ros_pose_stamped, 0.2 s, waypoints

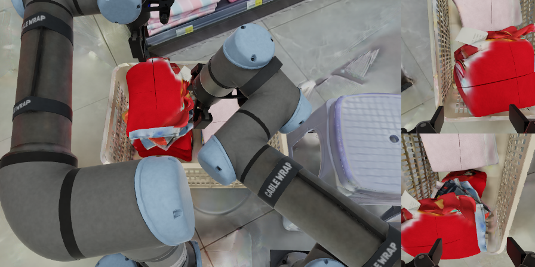R 415 85 514, 14 36 -92, -98 -8 -18, 88. L 590 226 522, -3 0 -100, -100 -3 3, 88. Camera 56 42 1164, 40 2 -92, 3 -100 -1
right_pose: {position: {x: 0.4150, y: 0.0845, z: 0.5137}, orientation: {x: -0.731, y: 0.652, z: 0.072, w: 0.185}}
right_gripper: {position: 0.0875}
left_pose: {position: {x: 0.5905, y: 0.2259, z: 0.5224}, orientation: {x: 0.719, y: -0.695, z: -0.012, w: 0.011}}
left_gripper: {position: 0.0876}

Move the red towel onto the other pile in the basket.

right_pose: {position: {x: 0.4050, y: 0.1123, z: 0.5046}, orientation: {x: -0.700, y: 0.686, z: 0.097, w: 0.175}}
left_pose: {position: {x: 0.5913, y: 0.2258, z: 0.5225}, orientation: {x: 0.717, y: -0.697, z: -0.013, w: 0.012}}
